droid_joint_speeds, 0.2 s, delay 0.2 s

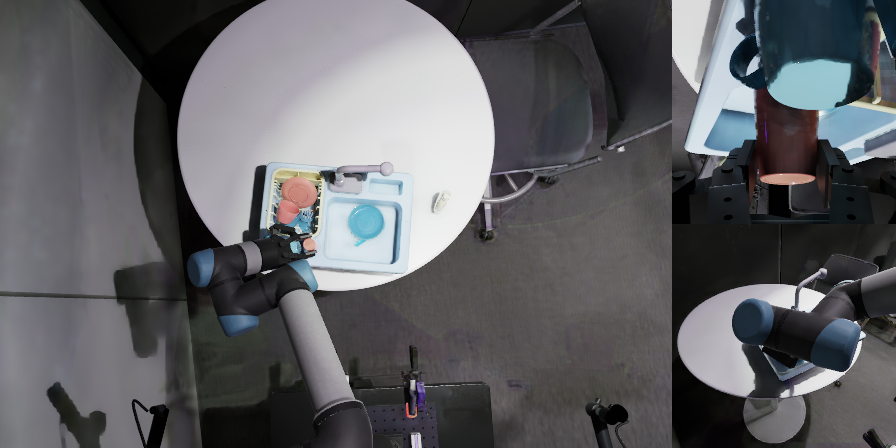R joints -159 -65 100 -117 -142 -81, 562 153 168, 20 -76 -62, 96 26 -1, 32. Camera 413 88 1475, 15 -1 -99, -5 -100 0

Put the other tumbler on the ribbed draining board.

[0.00, 0.01, 0.00, -0.02, 0.00, 0.00, 1.00]
